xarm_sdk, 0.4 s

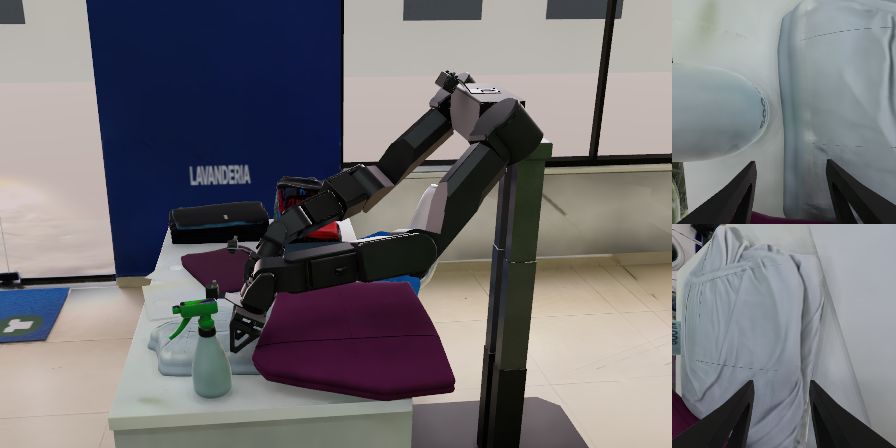R 611 115 65, 49 48 -72, -5 -82 -58, 42. L 630 390 80, 42 -3 -91, -6 -100 0, 53. Camera 552 1788 853, -9 -94 -34, -100 10 0
right.set_servo_cartesian([611.5, 114.7, 65.1, -141.5, -22.2, -20.2])
right.set_gripper_position(357)
left.set_servo_cartesian([630.4, 389.5, 80.1, 179.9, -24.8, -3.7])
left.set_gripper_position(453)

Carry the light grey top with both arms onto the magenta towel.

right.set_servo_cartesian([606.7, 118.4, 58.2, -141.8, -22.4, -21.2])
right.set_gripper_position(367)
left.set_servo_cartesian([625.5, 388.5, 73.6, 179.9, -24.8, -3.2])
left.set_gripper_position(458)
